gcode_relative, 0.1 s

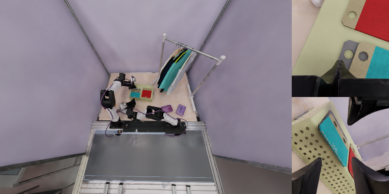R 248 164 109, 99 16 0, 8 -48 87, 50. L 418 137 129, 20 -85 -50, -97 -23 0, 0. Camera -164 -15 962, 47 3 -88, 1 -100 -3

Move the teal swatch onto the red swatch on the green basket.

T1 G91 G1 X-0.7 Y0.6 Z0.4 A0.0 B0.0 C0.0 S50.2
